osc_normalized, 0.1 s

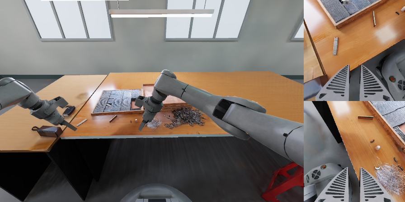R 436 87 80, 14 36 -92, 93 -38 0, 31. L 431 515 80, 32 -19 -93, -51 -86 0, 31. Base. Camera -117 25 630, 84 0 -54, 0 -100 0

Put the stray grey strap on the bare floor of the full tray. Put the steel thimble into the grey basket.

[0.000, 0.000, 0.000, 0.000, 0.000, 0.000, 0.47, 0.000, 0.000, 0.000, 0.000, 0.000, 0.000, 0.48, 0.031, 0.002, 0.002]
